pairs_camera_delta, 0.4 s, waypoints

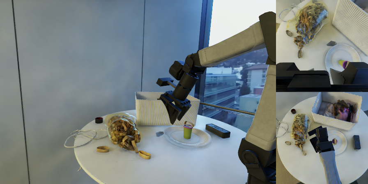R 162 117 637, -37 82 44, 66 -10 74, 58. Camera 336, 3 -99 -16

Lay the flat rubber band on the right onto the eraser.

position x=-112 y=+64 z=-74 rotation rx=+1.6 ry=-13.7 rz=+0.7 grip=+1
